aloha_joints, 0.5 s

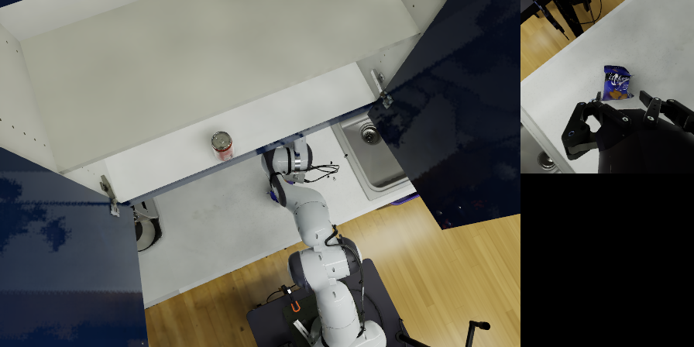R joints 0 45 -14 -80 18 106 15, 643 -87 140, -26 18 -95, 60 80 -1, 87. Camera 340 166 1683, 23 -10 -97, -40 -92 0
[-0.001, 0.785, -0.246, -1.396, 0.310, 1.845, 0.262, 0.99]

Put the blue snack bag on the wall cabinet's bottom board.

[0.019, 0.824, -0.237, -1.470, 0.349, 1.963, 0.282, 1.00]
